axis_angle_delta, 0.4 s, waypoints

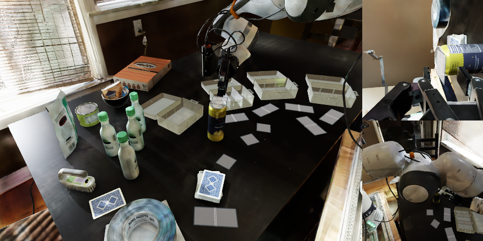R 506 -131 156, -34 93 -15, 6 -14 -99, 42. Camera 195 495 546, 49 -63 -60, -80 -60 -3

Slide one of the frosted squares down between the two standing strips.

position: -1.5 2.5 -0.6; rotation: -0.47 0.83 0.30 0.8; gripper: 4.3
